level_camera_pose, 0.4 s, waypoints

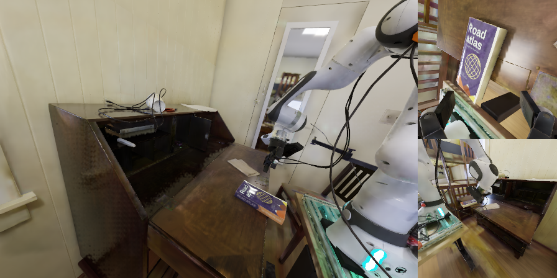R 344 299 554, -36 70 -62, 10 69 71, 85. Camera 385, 5 32 94, 99 -17 0
R586575388464570438510569571085

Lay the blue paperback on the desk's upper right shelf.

R600589373436541434528591530084
